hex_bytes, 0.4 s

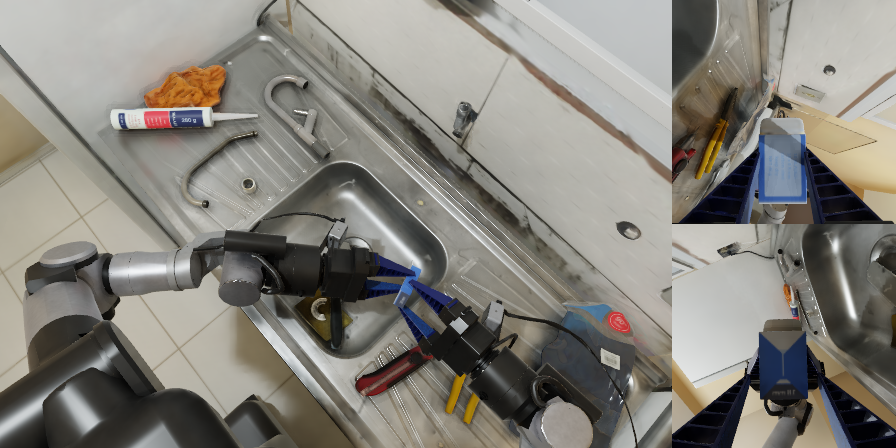R 124 761 164, -62 15 77, -19 92 -34, 67. L 122 771 193, 98 20 0, 19 -92 34, 43. Camera 925, 0 93 36, 100 0 0

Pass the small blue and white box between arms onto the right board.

8117FF8078048107F9AC48028077FF8008008009FF
